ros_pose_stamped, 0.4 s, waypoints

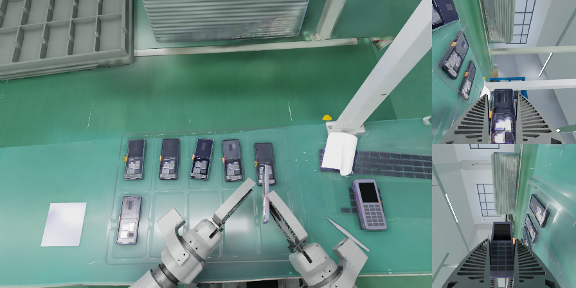R 507 -1 118, 83 56 0, 0 1 -100, 50. L 534 55 118, 76 -66 -1, 0 -2 100, 56. Camera 383 89 732, 39 7 -92, 5 -100 -5
right_pose: {position: {x: 0.5069, y: -0.0011, z: 0.1180}, orientation: {x: -0.623, y: 0.334, z: -0.328, w: 0.627}}
right_gripper: {position: 0.0502}
left_pose: {position: {x: 0.5339, y: 0.0549, z: 0.1176}, orientation: {x: 0.649, y: 0.291, z: 0.296, w: 0.638}}
left_gripper: {position: 0.0560}

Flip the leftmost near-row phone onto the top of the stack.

right_pose: {position: {x: 0.5092, y: -0.0788, z: 0.1129}, orientation: {x: -0.731, y: 0.258, z: -0.382, w: 0.503}}
right_gripper: {position: 0.0396}
left_pose: {position: {x: 0.5111, y: 0.1467, z: 0.1025}, orientation: {x: 0.770, y: 0.227, z: 0.350, w: 0.483}}
left_gripper: {position: 0.0555}
